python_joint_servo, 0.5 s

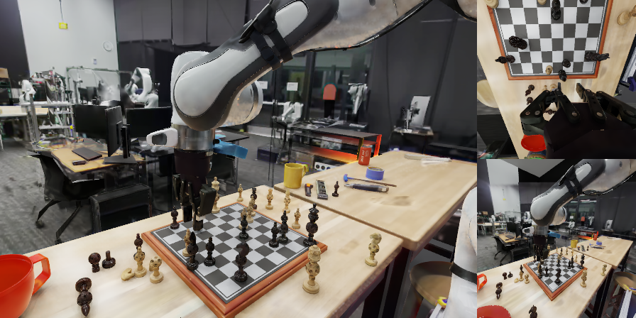R joints 15 -3 7 -130 1 127 -68, 472 193 141, -1 1 -100, -100 2 1, 39. Camera 28 472 418, 72 -65 -25, -66 -75 5
arm.servo_j([0.263, -0.050, 0.117, -2.267, 0.026, 2.220, -1.187])
arm.gripper.move(0.039)

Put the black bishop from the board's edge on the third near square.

arm.servo_j([0.269, -0.042, 0.107, -2.265, 0.012, 2.235, -1.205])
